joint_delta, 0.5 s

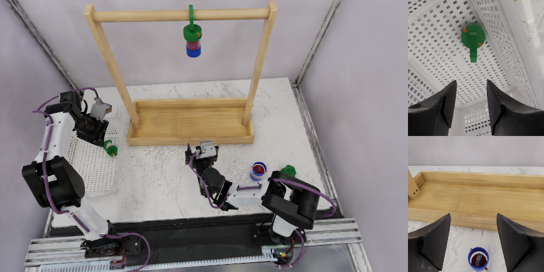R joints 60 94 35 65 53 -2, 307 -26 188, 99 14 4, 15 -99 -6, 62. L joints 12 108 96 -65 11 39, 376 374 140, 25 -14 -96, -47 -88 1, 39. Camera -105 -36 965, 50 -2 -87, -6 -100 -1

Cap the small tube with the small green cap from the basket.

R608651514402713692499 L500500500500500500501
